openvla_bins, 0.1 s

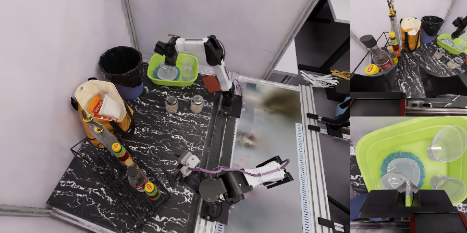R -28 -362 1225, 8 -11 99, 96 28 -5, 7. L -19 167 632, -75 -51 42, 65 -65 38, 69. Camera 972, 0 -52 -86

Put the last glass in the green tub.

128 129 130 129 127 128 0 128 128 128 128 128 128 206
